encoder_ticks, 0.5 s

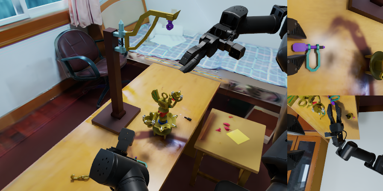R joints -97 -80 93 -118 7 -38 15, 400 -62 372, 27 92 -29, -5 32 95, 35. L joints -50 65 -62 -104 24 34 -49, 462 215 23, 18 -46 -87, -97 -21 -9, 36. Camera 149 592 760, 43 -66 -61, -84 -55 0
945,1137,3102,703,2128,1620,2223,35,1480,2786,1342,861,2321,2432,1486,36

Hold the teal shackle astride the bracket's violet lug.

955,1131,3112,688,2096,1639,2232,35,1482,2794,1347,849,2328,2434,1487,0
